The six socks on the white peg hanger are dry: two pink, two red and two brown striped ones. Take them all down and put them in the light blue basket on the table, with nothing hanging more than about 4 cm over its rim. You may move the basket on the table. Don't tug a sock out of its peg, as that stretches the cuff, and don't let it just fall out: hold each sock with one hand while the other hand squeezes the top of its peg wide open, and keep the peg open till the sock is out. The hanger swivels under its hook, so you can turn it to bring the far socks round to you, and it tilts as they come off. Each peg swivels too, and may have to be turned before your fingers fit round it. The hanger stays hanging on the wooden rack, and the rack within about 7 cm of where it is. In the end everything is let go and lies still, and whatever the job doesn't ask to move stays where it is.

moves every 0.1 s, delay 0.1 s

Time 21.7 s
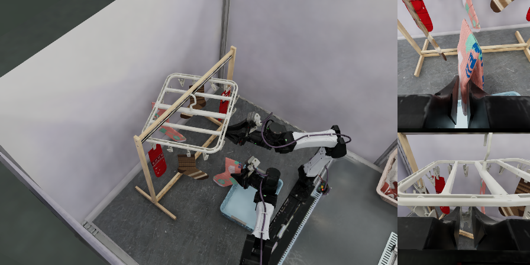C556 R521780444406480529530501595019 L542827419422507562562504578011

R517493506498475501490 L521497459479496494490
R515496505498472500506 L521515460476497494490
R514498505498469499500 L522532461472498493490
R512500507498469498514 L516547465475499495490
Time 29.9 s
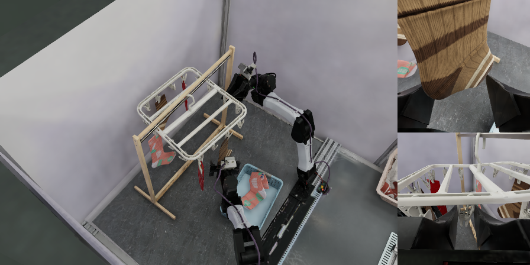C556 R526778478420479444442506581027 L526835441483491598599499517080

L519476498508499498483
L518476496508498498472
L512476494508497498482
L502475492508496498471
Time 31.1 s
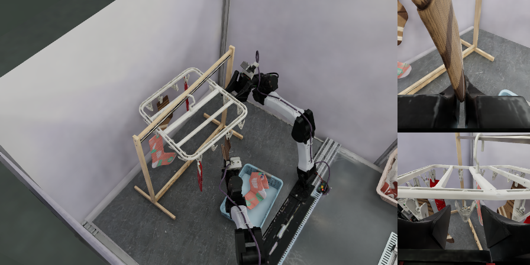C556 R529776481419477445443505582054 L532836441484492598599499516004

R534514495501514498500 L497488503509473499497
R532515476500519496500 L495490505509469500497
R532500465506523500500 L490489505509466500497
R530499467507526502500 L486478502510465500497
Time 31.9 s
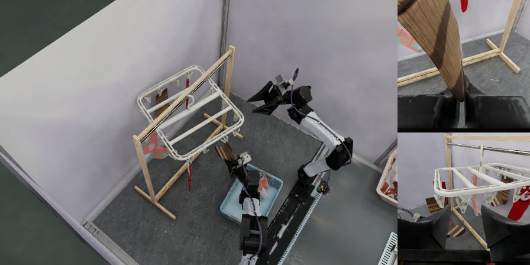C556 R552771467406474477477498597054 L534840443444490582582503557004

R498533491495519493500 L494479495508476499497
R501526482498521494500 L497482494508482499497
R499522480499524495500 L497483492508488498497
R494526487498520494500 L497481494508492498497
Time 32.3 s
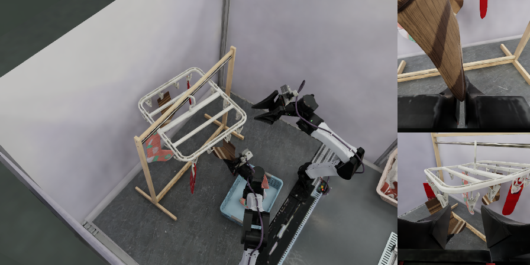C556 R554773459403475495495501600054 L533839443430488571571504570004

R488527488499524493500 L500481497508495498497
R481526493500529493500 L502481498508496498497
R479526493500524493500 L503482499508497498497
R475525494501527494500 L503487500506499498497
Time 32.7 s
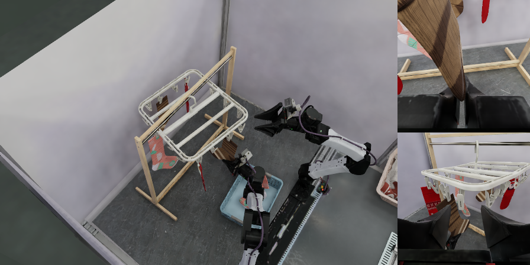C556 R554774447404475509509503600054 L532837442427486567567502574004

R472521502502534495500 L501493500503499499497
R474518498503526496500 L500498500
R470514492503526497500
R474506498503529500500
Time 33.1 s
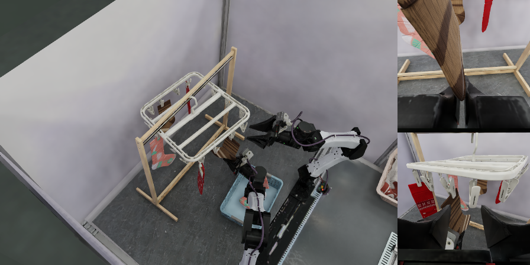C556 R546781442406482529530500595054 L533834442425484565566498575004

R481496494502523504500
R482490489502520506500
R487484494501520507500
R488480492500519509500
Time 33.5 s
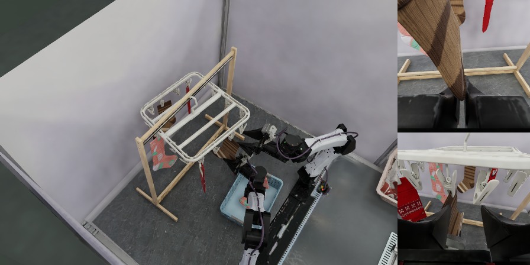C556 R539786441415485550552493585054 L532834442425484564566498575004

R490484490500512507500
R490488493501508506500
R490489495501505506500
R488488494501503506500
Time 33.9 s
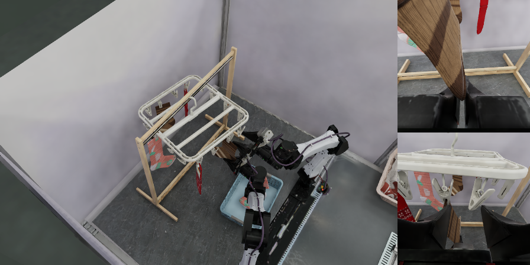C556 R537784441425483564566494575054 L533834442425484565566498575004

R484491491501501505500
R482493488502499504500
R482494488502498504500
R483495488502498504500
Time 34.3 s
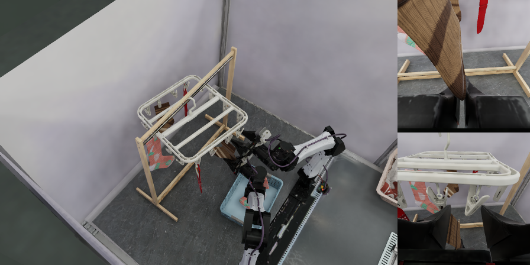C556 R535783442430482569571495570054 L533834442426484565566498575004

R485495488502497504500
R487494488502496504500
R489494489502495503500
R490494489502494503500
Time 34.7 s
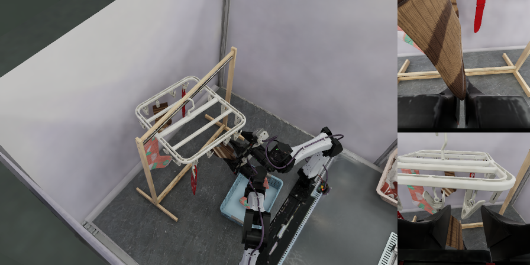C556 R534783442432482571573496568054 L533834442426484565566498575004

R489495488503494503500
R489496488503493503500
R489496488503493503500
R490496489503494503500
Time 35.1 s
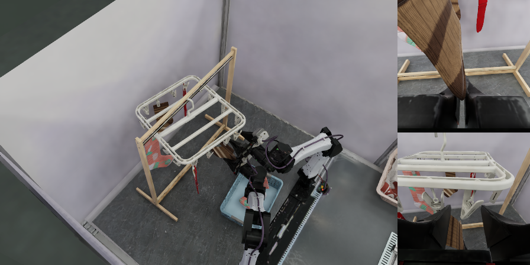C556 R533783441432482571573496568054 L533834442426484565566498575004

R493495491502495503500
R496496495501497502500
R499498499
hold
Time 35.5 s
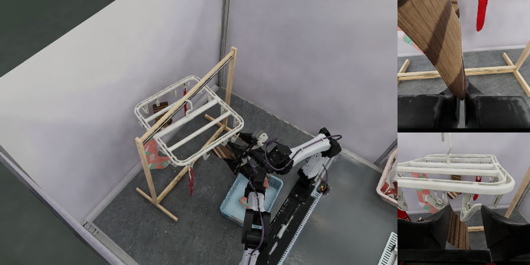C556 R531781439430479568570497572054 L533834442426484565566498575004

hold
hold
hold
hold
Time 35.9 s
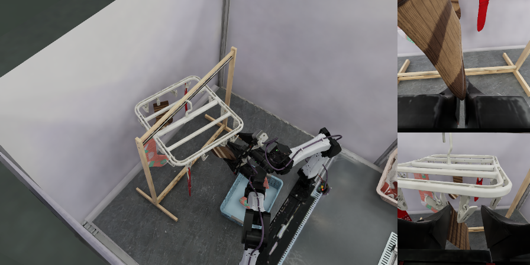C556 R531781438429478567569497572054 L533834442426484565566498575004

hold
hold
hold
hold
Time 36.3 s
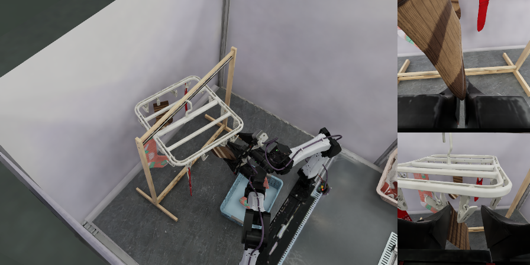C556 R531781438429478567569497572054 L533834442426484565566498575004

hold
hold
R502496492 L498501494
R502492484 L497502489
R502490481 L496502487
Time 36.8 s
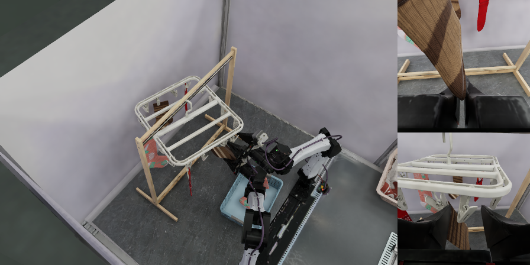C556 R531781438429478567569497572054 L533835442426484565566499575004

R498494481 L496501482
R495500487 L496495482
R494503492499504499500 L496491481504501499497
R497502496498504499500 L496488486505501499497
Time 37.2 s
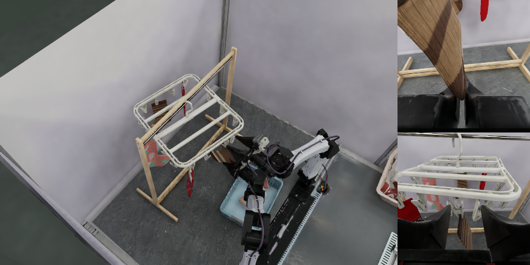C556 R530778431427477565567495574054 L532838438426487566566502575004

R501502499498504500500 L497488488506501499497
R503500502498503500500 L497490489506501499497
R504500503497503501500 L497491488505501499497
R503501502497503500500 L497490487506501499497
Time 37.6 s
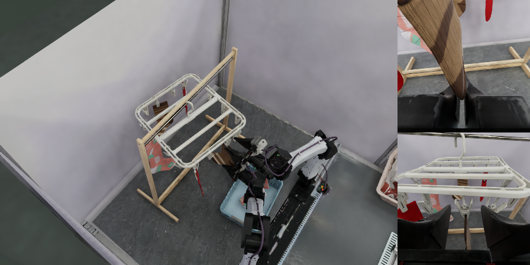C556 R529778430427477565568494573054 L532838435426487566566503575004

R503501502497503500500 L497488488506501499497
R502501502498503500500 L497488491506501499497
R501502501 L498488494506501499497
R500503500 L498489496506501499497
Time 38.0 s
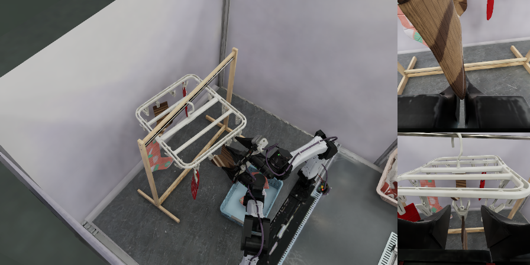C556 R530778430429478567569496572054 L531838433426487566566503575004

R499502500 L498489496506501499497
L498489496506501499497
L498490496506501499497
L499490497506501499497
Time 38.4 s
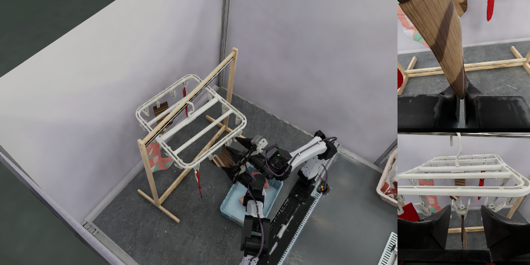C556 R530778431430479568570496571054 L531838432426486566566502575004

L501491498505501499497
L501494500503501499497
L501498500
hold
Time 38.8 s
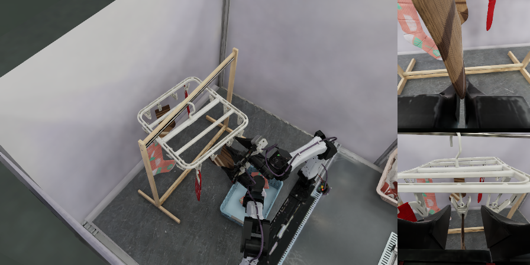C556 R530778431430479568570496571054 L530835431426484565566498575004

L501502501
L501502501
L501502501
L501502500
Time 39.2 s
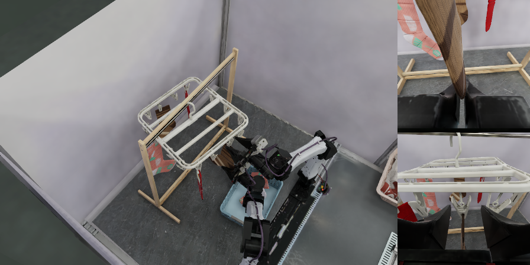C556 R530778431430479568570496571054 L531835431426484565566497575004

L500502500
L500502500
L500502500
L500502500
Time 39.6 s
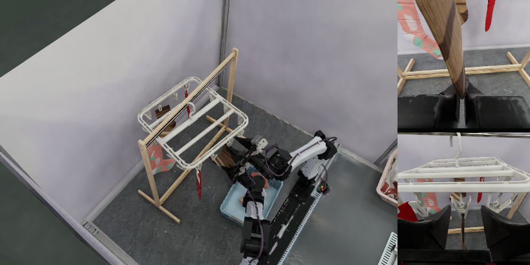C556 R530778431430479568570496571054 L531835431426484565566497575004

L500502500
L500502500
L500502500
L500502500
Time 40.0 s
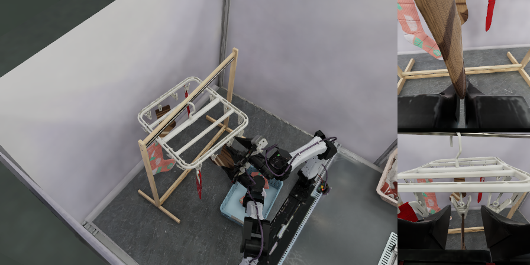C556 R530778431430479568570496571054 L531835431426484565566497575004

hold
hold
hold
hold
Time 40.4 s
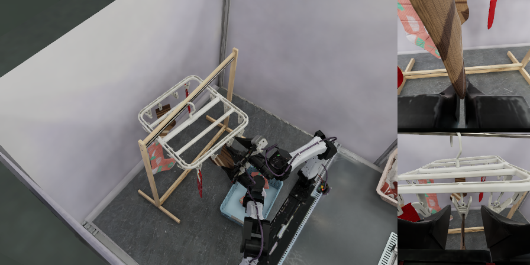C556 R530779431430479568570496571054 L531835431426484565567498575004

hold
hold
hold
hold
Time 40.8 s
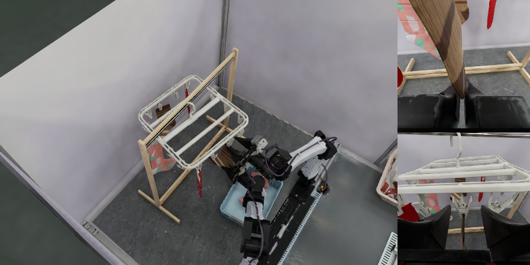C556 R530778430430479568570496571054 L531835431426484565567498575004

hold
hold
hold
R497498501
R494497503501500499500
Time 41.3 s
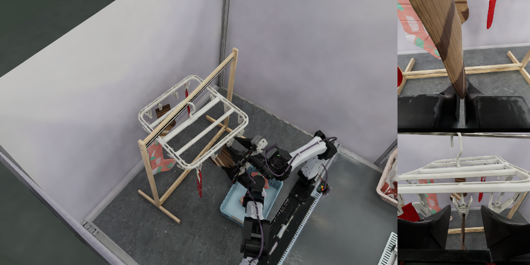C556 R530779430429479568570496572054 L531835431426484565567498575004

R492496503
R491495504
R491496505501500499500
R491496504
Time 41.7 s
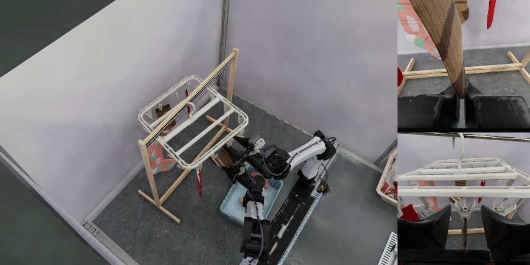C556 R527777431429479567570493571054 L531835431426484565567498575004

R492496504
R494497503
R497498502
R499499501
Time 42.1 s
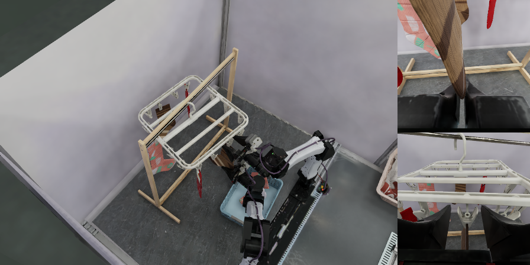C556 R525777431429478567569491571054 L531835431426484565567498575004

hold
R500499502
R500499502
R500499502
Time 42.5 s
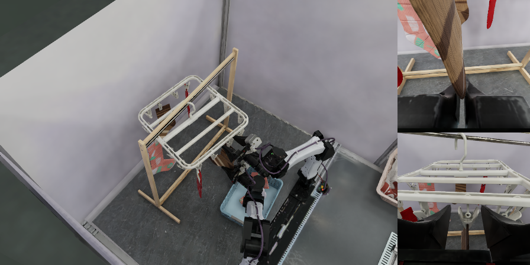C556 R525777431428479566569491572054 L531835431426484565567498575004

hold
hold
hold
hold
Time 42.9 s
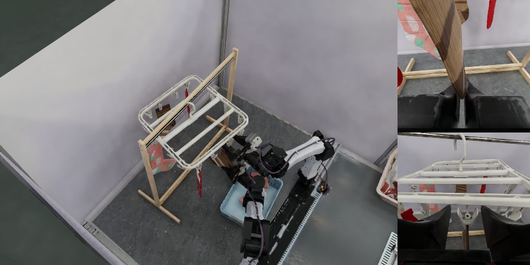C556 R525776432429479567569492572054 L531835431426484565567498575004

hold
R501500500500501500460
R501500500500501500460
R501500500500501500460
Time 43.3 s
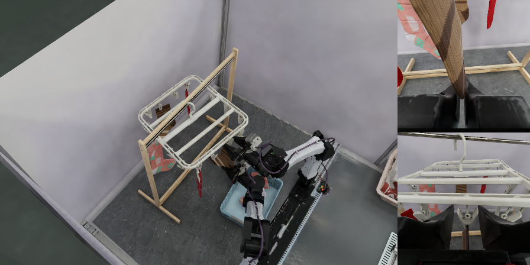C556 R525776432429479567569493572032 L531835431426484565567498575004

R501500500500501500478
R501499500500501500482
R501499500500501500483
R501500500500501500483
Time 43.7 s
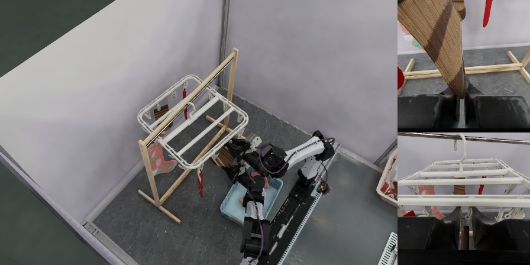C556 R525776432429478567569493572018 L531835431426484565567498575004

R501500501
hold
hold
hold
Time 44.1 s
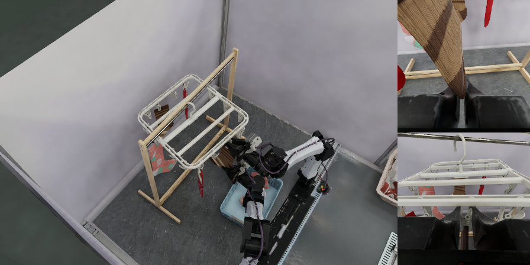C556 R525776432429478567570493571018 L531835431426484565567498575004

hold
hold
hold
hold
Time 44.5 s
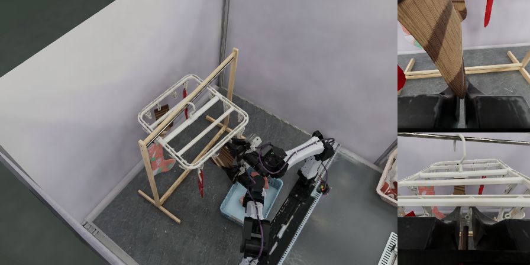C556 R525776432429478567570492571018 L531835431426484565567498575004

hold
hold
hold
hold
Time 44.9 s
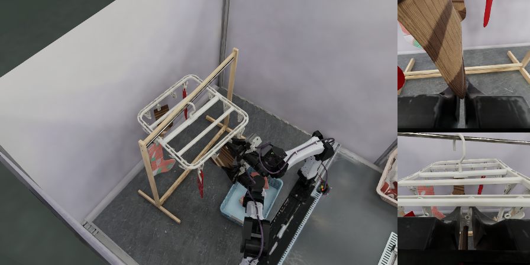C556 R525776432429478567570493571018 L531835431426484565567498575004

hold
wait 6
R501497499 L500502500
R501494498 L500504500
R503491499500499500490 L502506499
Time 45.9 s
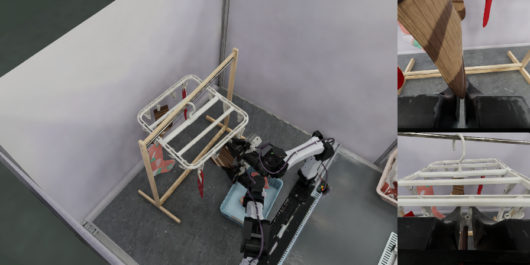C556 R525776432430478568570493571018 L531836431426484565567498575004

R503491500 L504508498
R505494503501497498490 L515509490499500496497
R506497506501495498490 L525510483499500493497
R508497508501493499490 L535508475498499489497
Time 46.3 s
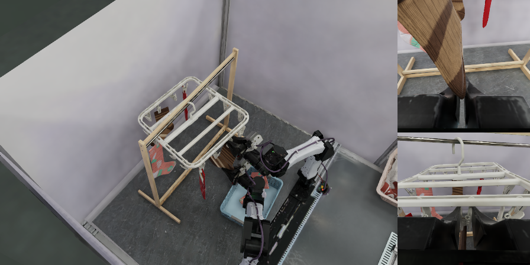C556 R525774432429479568570493571018 L532838430427486566567499574004

R510495510501491500490 L537502469498498486497
R510497511501491501490 L534498466498496485497
R506502508501493500490 L520501473498495488497
R503506506501493499490 L520506473496493488497
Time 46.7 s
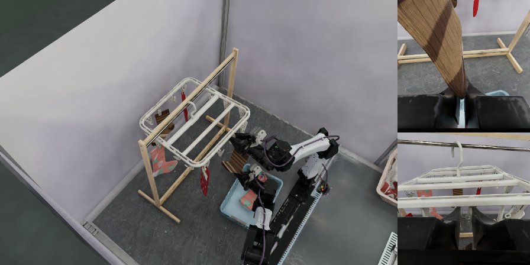C556 R528771435426478564567493574018 L546838424429495570570491571004

R501509504501492498490 L522508474495493486497
R501510504501492498490 L527503472495493485497
R502508503501492498490 L528509470496493484498
R501507502501493499490 L521520469495492484498
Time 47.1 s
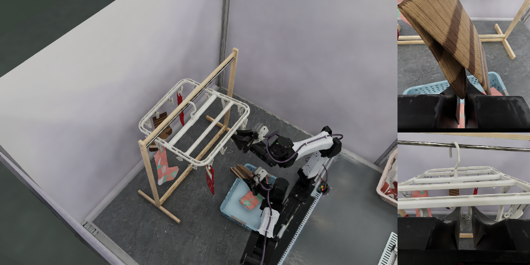C556 R529771438424478562564494577018 L556841419429509570568485571003

R501508500501494499490 L510526471495491488497
R500509499501495498490 L505535476494491490497
R499508498501496498490 L505541483495493491497
R499508498501496498490 L506541488496494492497
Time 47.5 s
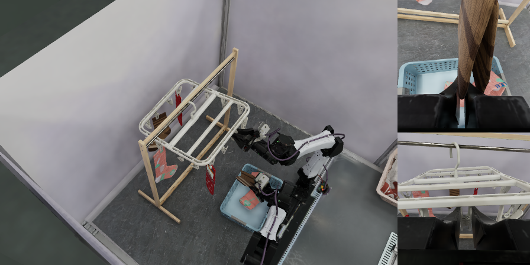C556 R530771439423478560562494578018 L561849412428523566562478575004

R500507498501496499490 L504538487498494489497
R500506498501496499490 L500539484499493486497
R500505499501497499490 L490537478501490483497
R500503498 L483533475504488481497
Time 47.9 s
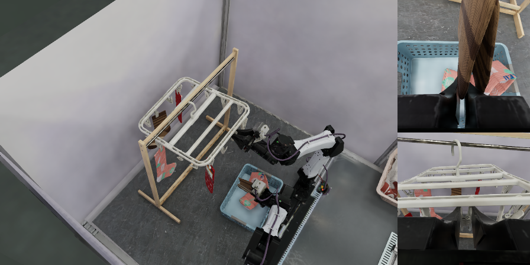C556 R529773438421479558560493579018 L563860409429533562555471578004

R500502499 L480525476506487480497
L479515479509487480497
R500501500500500500514 L486505488510489484514
R500500500500500500505 L492503493508492488514
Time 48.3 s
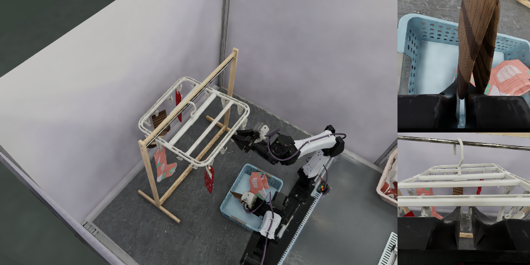C556 R529773438420479556559492580018 L557870401431545556541460582004

R501500500500500500518 L498498498506495493529
R501500500500501500508 L500495498504496497518
R505501497500501500525 L503485494504497499517
R509502494500501500519 L507478489503497501506
